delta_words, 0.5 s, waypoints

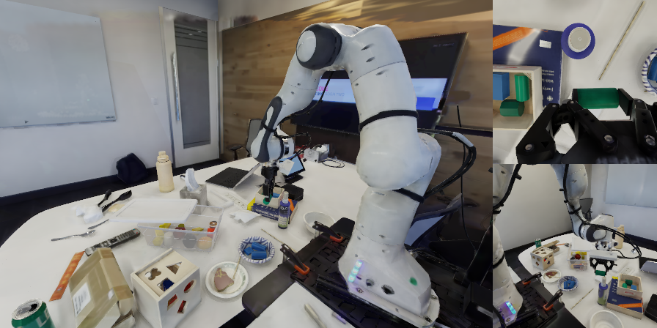R 127 494 911, 7 100 -2, -35 1 -94, 60. Camera 658, 1 34 94, 100 -3 0

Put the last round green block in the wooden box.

R right 37 away 151 cw 4 tipleft 3 close 40
